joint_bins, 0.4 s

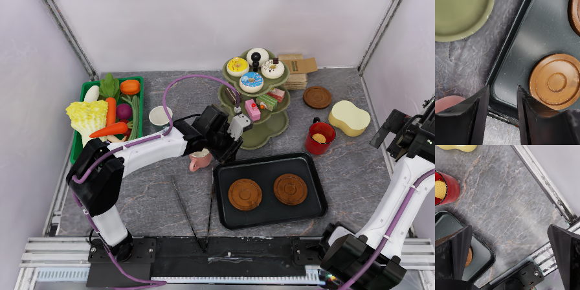R joints -37 60 70 -58 0 0, 206 -455 253, 54 -38 -75, -58 -81 -1, 92. L joints -45 101 70 -21 12 6, 284 -22 102, 29 -57 -77, -83 -55 10, 31. Camera -167 -26 940, 50 5 -86, 2 -100 -5

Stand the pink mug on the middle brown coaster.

128 128 128 128 128 128 255 155 122 143 91 136 154 89
